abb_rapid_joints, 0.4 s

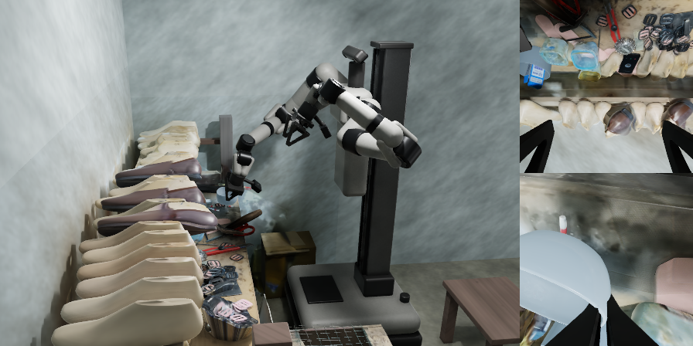R joints -38 24 -58 -92 -78 -38 -83, 468 -55 73, 34 -29 -90, -1 95 -32, 4. L joints 51 84 116 -134 27 -68 -92, 276 247 407, 57 -3 -82, 2 100 -2, 89. Camera 512 1806 859, -9 -94 -34, -100 9 0
T_ROB_R: MoveAbsJ [-38.0,24.3,-57.7,-92.4,-77.6,-37.5,-82.6], vmax, fine, tool0;
T_ROB_R: g_MoveTo 3.9;
T_ROB_L: MoveAbsJ [51.1,83.8,116.4,-134.4,26.8,-67.9,-92.0], vmax, fine, tool0;
T_ROB_L: g_MoveTo 89.2;

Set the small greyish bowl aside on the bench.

T_ROB_R: MoveAbsJ [-37.8,20.8,-58.5,-91.7,-77.4,-35.8,-84.9], vmax, fine, tool0;
T_ROB_R: g_MoveTo 0.0;
